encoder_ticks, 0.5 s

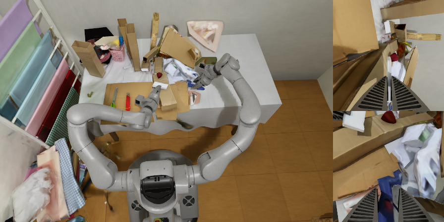R joints 81 -54 -131 -77 56 -31 68, 614 -273 73, 23 41 -88, 92 -40 5, 46. L joints -75 32 117 -139 102 -61 -43, 587 -38 107, 87 -32 -38, 36 -12 92, 7. Camera -147 -30 1165, 47 -3 -88, -8 -100 -1
2968,1433,561,1176,2687,1694,2817,46,1191,2408,3375,464,3205,1354,1559,7

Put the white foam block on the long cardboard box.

2968,1433,561,1176,2687,1694,2817,9,1212,2353,3397,492,3187,1379,1507,2
